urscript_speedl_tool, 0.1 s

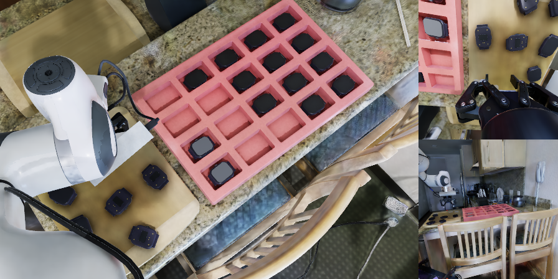R -228 777 262, -4 100 0, -73 -2 -68, 66. Camera 848, 0 94 35, 100 0 0

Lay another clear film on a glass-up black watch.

speedl(in_tool([-0.087, 0.119, -0.001, 0.00, -0.01, -0.06]), a=5)
rq_move(67)
